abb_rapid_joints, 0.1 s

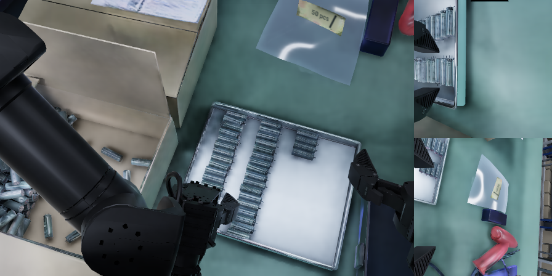R joints 3 -14 -8 -146 -33 83 -10, 480 -221 161, 79 15 -59, 19 -98 0, 108. L joints 83 159 42 -125 -45 35 -66, 387 47 27, 56 -2 -83, 4 100 0, 55. Camera 131 -21 783, 43 12 -89, 27 -96 0
T_ROB_R: MoveAbsJ [2.5,-14.1,-8.3,-145.5,-32.9,82.5,-9.8], vmax, fine, tool0;
T_ROB_R: g_MoveTo 107.8;
T_ROB_L: MoveAbsJ [82.8,159.1,42.2,-124.9,-45.2,35.3,-65.9], vmax, fine, tool0;
T_ROB_L: g_MoveTo 54.7;

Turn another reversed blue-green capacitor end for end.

T_ROB_L: MoveAbsJ [83.0,159.2,42.1,-124.7,-45.3,35.4,-65.9], vmax, fine, tool0;
T_ROB_L: g_MoveTo 52.5;
